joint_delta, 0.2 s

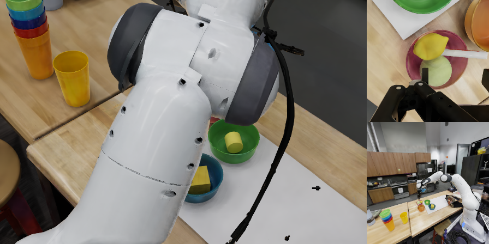R joints 4 41 20 -83 -4 119 -21, 657 262 132, -11 14 -98, -66 73 18, 72. Camera -161 -266 965, 56 42 -71, 60 -80 0

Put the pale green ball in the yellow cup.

R517540495567501468523499
